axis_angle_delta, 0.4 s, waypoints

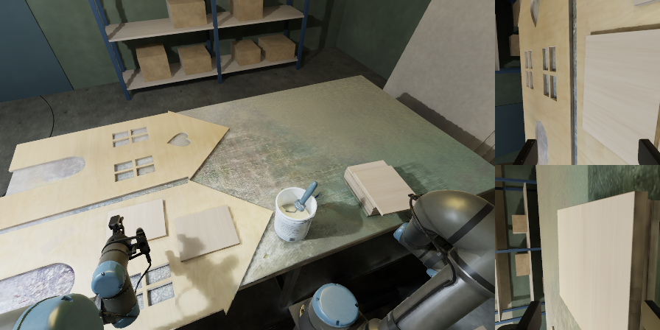R 228 -876 141, 92 -12 -37, -37 5 -93, 87. L 484 213 182, 84 0 -55, -55 -1 -84, 88. Camera -119 -40 1016, 65 -24 -72, -35 -94 0

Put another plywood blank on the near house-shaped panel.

right position: 1.5 0.0 -2.2; rotation: 0.68 -0.05 -0.73 0.8; gripper: 8.8
left position: 0.0 0.0 0.0; rotation: -0.77 -0.17 0.61 0.1; gripper: 8.7
